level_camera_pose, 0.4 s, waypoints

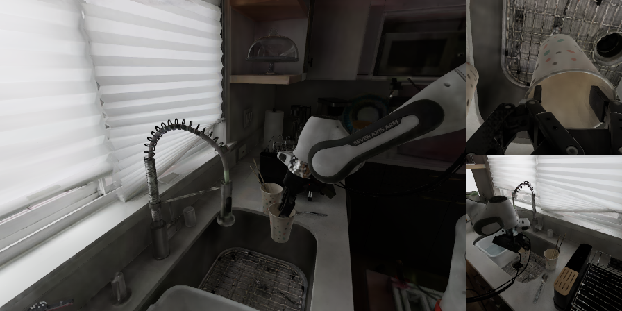R 159 449 629, -26 96 8, -26 1 -96, 51. Camera 558, 0 36 93, 100 0 0
R540612407474596508474501404051

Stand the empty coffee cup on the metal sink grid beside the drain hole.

R525622404472596506478500403051
